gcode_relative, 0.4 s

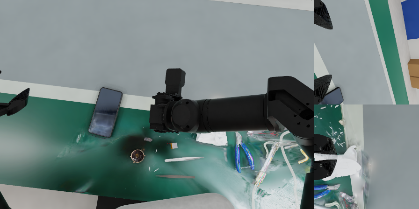R 354 -89 56, 13 -49 -86, -1 -87 49, 9. L 372 451 211, 74 -29 -60, -39 -92 -3, 92. Camera 202 28 1003, 19 3 -98, 14 -99 0

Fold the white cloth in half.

T1 G91 G1 X-0.2 Y2.4 Z4.6 A0.8 B0.1 C-0.1 S40.4
